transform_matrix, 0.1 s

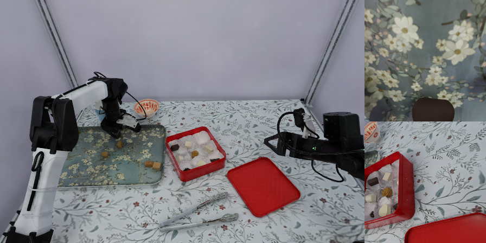R 315 -259 160, 67 53 -52, 29 -83 -48, 92. L 496 328 41, 12 12 -99, -97 20 -10, 50. Camera -160 14 667, 75 4 -66, 3 -100 -3
right matrix: 0.683 0.287 0.672 0.315 -0.175 -0.829 0.531 -0.259 0.709 -0.480 -0.516 0.160; gripper: 0.092
left matrix: -0.186 -0.975 0.123 0.496 -0.973 0.201 0.117 0.328 -0.138 -0.098 -0.986 0.041; gripper: 0.050

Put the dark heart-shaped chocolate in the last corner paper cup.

right matrix: 0.683 0.287 0.672 0.315 -0.174 -0.829 0.531 -0.259 0.710 -0.480 -0.516 0.160
left matrix: -0.189 -0.976 0.106 0.494 -0.973 0.200 0.115 0.328 -0.134 -0.081 -0.988 0.027
